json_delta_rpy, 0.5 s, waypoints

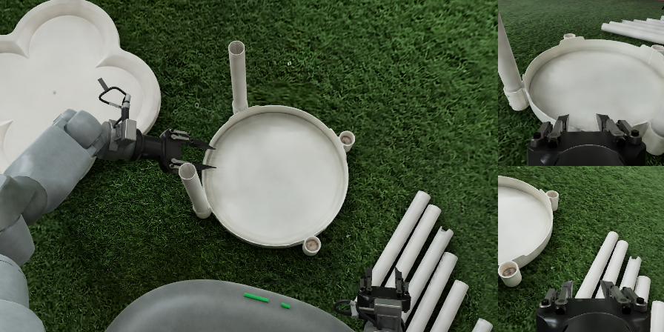R 327 -187 108, 65 -1 -76, 21 -96 19, 42. L 458 218 37, 28 -78 -56, -94 -34 0, 41. Camera 120 20 1244, 27 9 -96, 31 -95 0

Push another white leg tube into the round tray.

{"right": {"position": {"x": 13.5, "y": -5.7, "z": -31.4}, "rotation": {"roll": 8.0, "pitch": 13.5, "yaw": -27.6}, "grip": 0.42}, "left": {"position": {"x": 0.0, "y": -0.2, "z": 0.1}, "grip": 0.43}}
